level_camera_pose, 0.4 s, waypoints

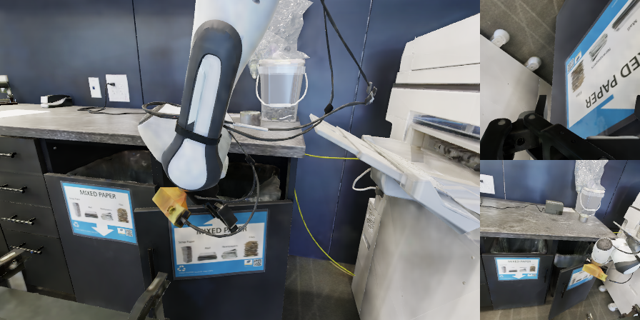R -33 363 552, 40 88 26, -59 2 81, 88. Camera 162, 1 31 95, 100 -2 0
R492591388540588526441502581088

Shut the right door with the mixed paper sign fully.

R491592403541585533437501578088
